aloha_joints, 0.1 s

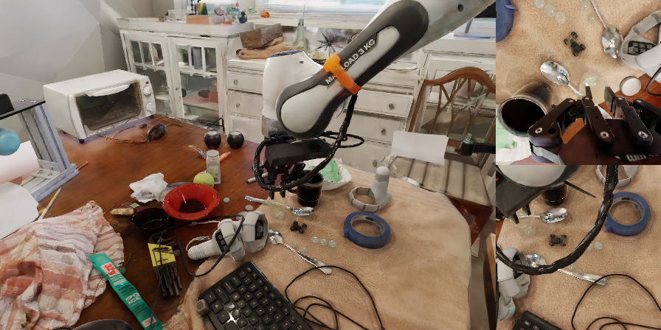R joints 0 26 -2 -113 0 139 41, 613 -15 86, -1 0 -100, 68 74 0, 26. Camera 362 541 538, 45 -73 -52, -85 -52 0
[0.008, 0.455, -0.037, -1.973, 0.005, 2.425, 0.708, 0.30]

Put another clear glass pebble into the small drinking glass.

[-0.007, 0.333, -0.010, -2.108, -0.015, 2.441, 0.550, 0.35]
